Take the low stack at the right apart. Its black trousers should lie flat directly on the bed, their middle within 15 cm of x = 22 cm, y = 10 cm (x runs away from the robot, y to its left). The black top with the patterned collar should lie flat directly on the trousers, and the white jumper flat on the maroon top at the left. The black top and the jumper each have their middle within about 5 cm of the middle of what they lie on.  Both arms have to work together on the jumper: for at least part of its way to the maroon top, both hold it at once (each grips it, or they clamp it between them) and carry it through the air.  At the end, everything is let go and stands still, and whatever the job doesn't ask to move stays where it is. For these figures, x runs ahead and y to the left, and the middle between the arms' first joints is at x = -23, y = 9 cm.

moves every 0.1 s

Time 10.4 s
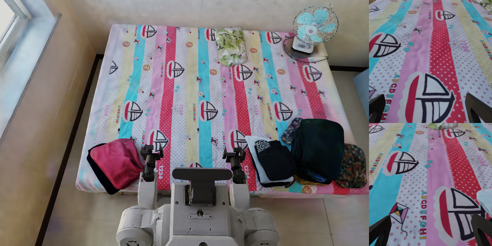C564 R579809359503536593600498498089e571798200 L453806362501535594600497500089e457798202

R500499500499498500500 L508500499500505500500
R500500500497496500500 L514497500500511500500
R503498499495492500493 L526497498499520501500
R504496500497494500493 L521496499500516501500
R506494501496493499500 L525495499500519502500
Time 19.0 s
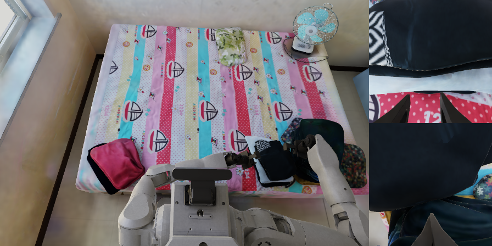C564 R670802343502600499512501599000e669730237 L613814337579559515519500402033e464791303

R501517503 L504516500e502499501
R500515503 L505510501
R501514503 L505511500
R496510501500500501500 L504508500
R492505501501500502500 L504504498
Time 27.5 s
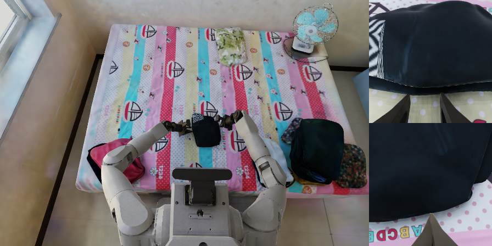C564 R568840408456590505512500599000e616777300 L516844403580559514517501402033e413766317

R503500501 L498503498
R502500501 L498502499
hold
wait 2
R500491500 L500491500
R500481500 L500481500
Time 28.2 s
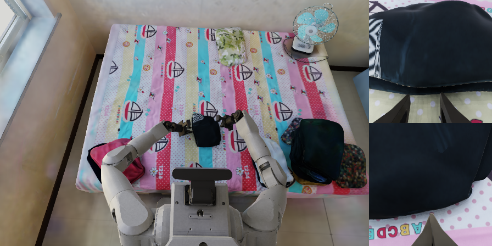C564 R569839408456590505512500599000e618777300 L517843401579559513517499401033e411765317

R501459500 L499459500
R501441501 L497439504
R504432502 L499431505
R508431502 L502433503
R518446492 L514449490
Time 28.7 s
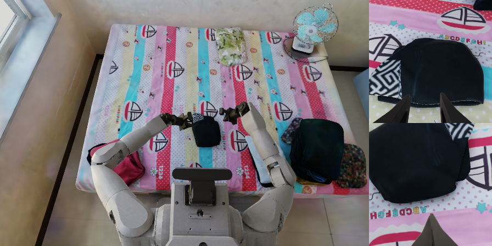C564 R570814407456590505512501599000e625771300 L517817402580559514518500402033e403757318

R526459483 L525460481501501500500
R540476472500499498500 L538478470500503501510
R548490464 L550489462499504501510
R554498459498499498500 L558493458499504501513
R555500456498498498500 L562495455500504500509
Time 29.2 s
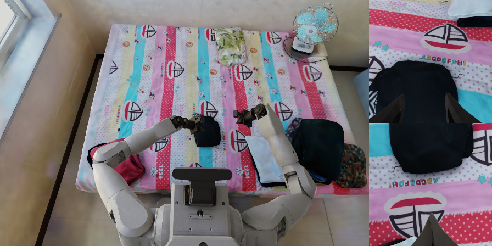C564 R591799393457590506511499599000e644762286 L538804388579561513515501401046e406757320

R555500456499498498500 L562497454500504500512
R555498457499498498500e541467455 L561498455499504501508
R556499457498498498500e539461456 L561497455499504501511
R558498455498498498500e538455455 L562494456500504500509
R561496453499498499500e536449452 L563495454500504500512
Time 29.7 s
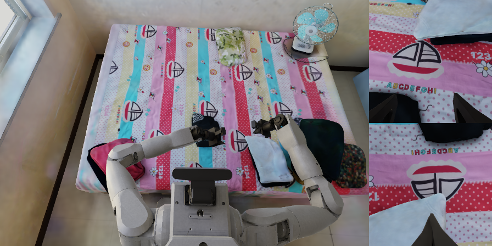C564 R614796375457590504507499600000e660747267 L566802367577563509511501401064e422764324

R558498455499498498500e532446456 L562496454499504501508e546520504
R546499462499498498500e525452466 L539497470499503500505
R541500464498498498500e522450471 L540496470500503500509
R536500469498498498500e518450477 L522500485500500501508
R533501471e515447483 L534499478500501500500
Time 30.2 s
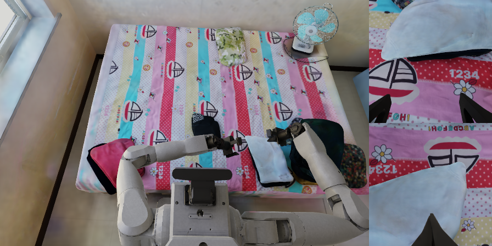C564 R632795361458591503505499600000e670727254 L585802352577564505507500400076e437770324

R529500475 L526498482e520499506
R519501482e507459494 L515498488e511494508
R519501482498498499500e506457498 L526498481500502501508
R520500483 L520496493502500501508
R518493490 L516494492501501499505
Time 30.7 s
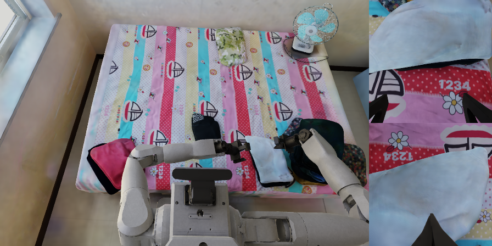C564 R641796351458591500502501600000e673707251 L596802344576565503505500400082e447771326

R522489492e500452504 L528494479500502499500
R525495484e498449504 L521500486e518495507
R533502472498499498500e497447502 L528497481500502500505e525493509
R539501468498498497500e495451500 L531496475500503501505
R530495480 L527493486502501500505
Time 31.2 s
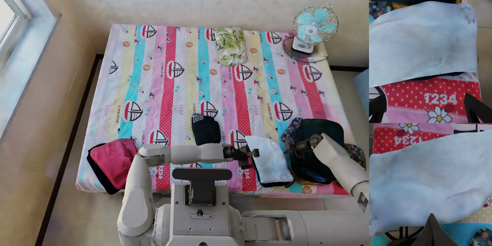C564 R654794341459591499500501600000e672687251 L607802334575566501502500400087e456770327

R518492492 L521494488
R505494501 L510499495e508494505
R502498500 L502502501e502493506
L499501503
L500499503
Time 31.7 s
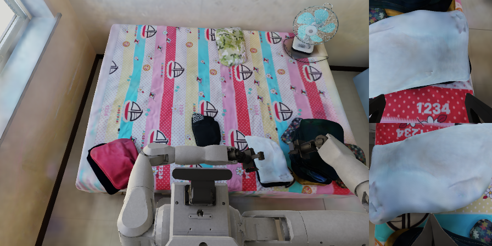C564 R657792341460592500501500600000e671682251 L611801331576565500501499400088e461769328

L500499503
L500499503
L500499502
L500499502
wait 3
Re502509495
Re503517490
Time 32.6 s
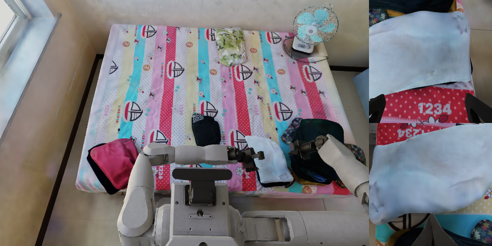C564 R657792340460592500500500600000e672684250 L611801331576565501501500400088e461769328

R499499503e504520489
R498498505e503518490
R499498503e502518490
Re502518490
Re502518491
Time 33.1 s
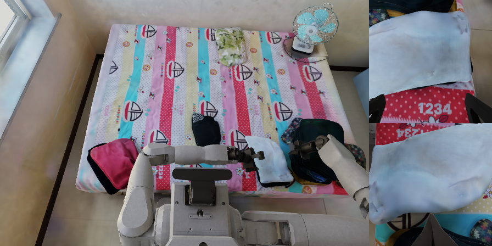C564 R657792341460592501501500600000e673690246 L611801331576565501501500400088e461769328

R498500502e502519492
R499500502e501516494
hold
hold
R500502497
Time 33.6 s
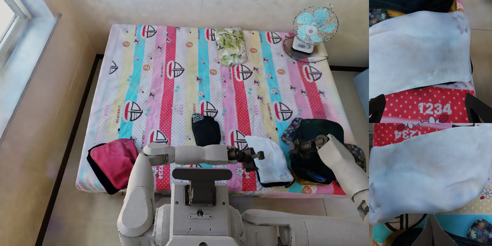C564 R657791342460591502501499600000e673694244 L611801331576565501501500400088e461769328

R500504496
R500502499
hold
hold
hold
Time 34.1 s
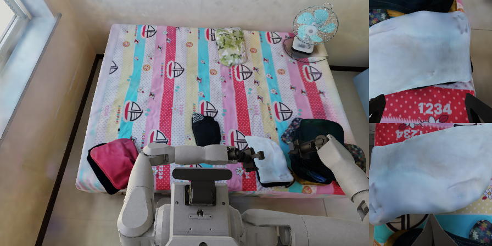C564 R657792341460591501501499600000e673695244 L611801331576565501501500400088e461769328

hold
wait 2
R502505500499500497500 L499507500500499500500
R505510501500500493500 L499513499500498500500
R510523503500500486500 L498528498499496500500
R515532503500500480500 L496541496499494500500
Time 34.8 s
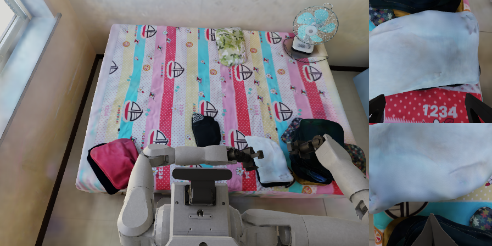C564 R663798342476597501501499600000e673698245 L611805334577564506506501400088e460771326

R514539503500500478500 L494551493499494501500
R512541502499499478500 L494552492498494501500
R508538501499499483500 L497541496498495500500
R502534500500500490500 L499532496499496500500
R500527500500500496500 L502521497
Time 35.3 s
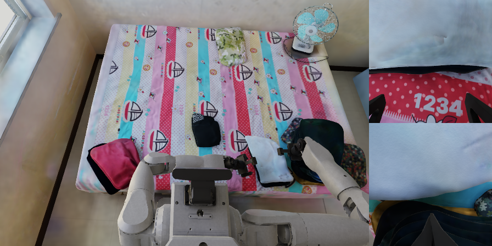C564 R668815344506600500501500600000e673709249 L608828331575566511515500401088e460780318

R500522499 L503515498
R500521499 L505510498e505510489
R500521499 L505510497e506511487
R496519498 L504511494
R494516497 L504512492
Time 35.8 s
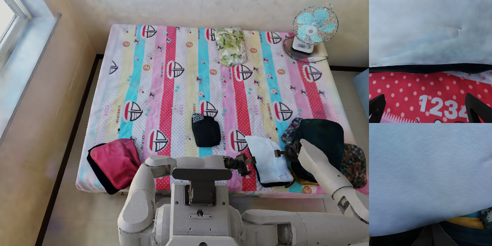C564 R668824344507600500501500600000e672715250 L610832334575565513516501401088e461783314

R490510496500500501500 L505506495
R485507495500500503500 L506500497
R483506493499500504500 L506498496e505506492
R479507492499500506500 L505499497e505507491
R478510492499499512500 L505502496
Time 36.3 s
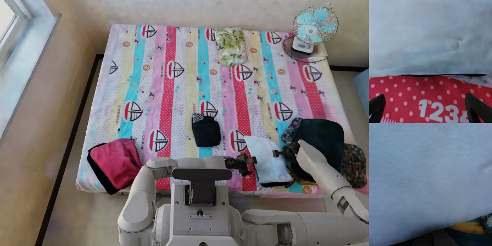C564 R664825344503600502502498600000e672716250 L611832334575564514517501401088e463785312

R478512491499499518500 L506502495
R480514490498499520500 L507500496
R482516489498499520500 L508500496
R480515489498499516500 L510500497
R477514488498499512500 L512500498
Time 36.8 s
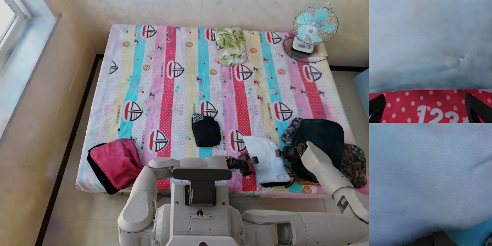C564 R660826344477597504503497600000e672716250 L614833335575565513517501401088e466785312

R478512487497499508500 L510499498
R479512487497499507500 L509497497e508503495
R480504488497498506500 L508489496e506503496
R480496488497498505500 L508482494
R481486488497497505500 L508470494
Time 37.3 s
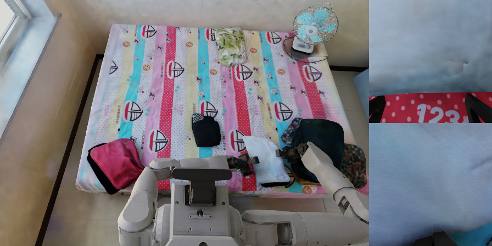C564 R658824343474596503503498600000e672715249 L613834334572569512516501401088e467785311

R483478489497498504500 L508460494500501497500
R488479494499499503500 L511459496500501495500
R490483498500499503500 L513462499501501494500
R489493497500498503500 L512472500501501495500
R487499497499498503500 L511480499501501495500e504494507
